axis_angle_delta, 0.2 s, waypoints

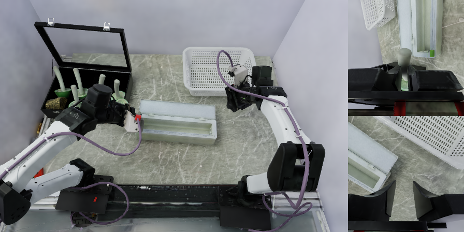R 338 -241 162, 52 37 -77, 57 -82 0, 41. L 241 148 196, 47 -64 -61, -76 6 -65, 11. Camera -191 -28 939, 50 2 -87, 8 -100 2

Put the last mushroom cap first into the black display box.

right position: 0.0 0.0 0.0; rotation: -0.98 0.11 -0.19 0.2; gripper: 4.2
left position: 3.2 4.4 3.8; rotation: -0.89 -0.08 0.45 22.1; gripper: 0.0
